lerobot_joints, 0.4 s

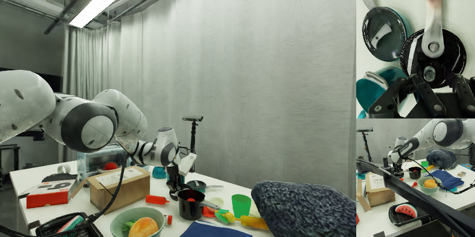R joints 5 61 14 -65 -17 149 -84, 836 210 45, 38 12 -92, -88 -26 -40, 44. Camera 192 -406 429, 72 69 -3, 69 -72 1
{"j1.pos": 4.8, "j2.pos": 61.3, "j3.pos": 13.6, "j4.pos": -64.7, "j5.pos": -16.7, "j6.pos": 148.6, "j7.pos": -84.5, "grip.pos": 50}

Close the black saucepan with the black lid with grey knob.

{"j1.pos": 5.6, "j2.pos": 63.7, "j3.pos": 13.7, "j4.pos": -60.2, "j5.pos": -16.6, "j6.pos": 145.4, "j7.pos": -84.8, "grip.pos": 5}
